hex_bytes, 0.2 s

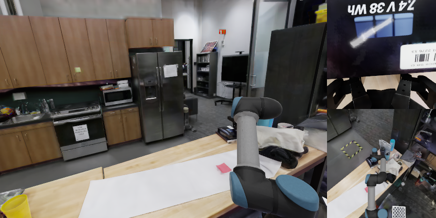R 616 654 1255, 5 100 0, -19 1 98, 55. Camera 677, -2 30 95, 100 6 0

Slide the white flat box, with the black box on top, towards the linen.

8937DD7F380087586D5A4
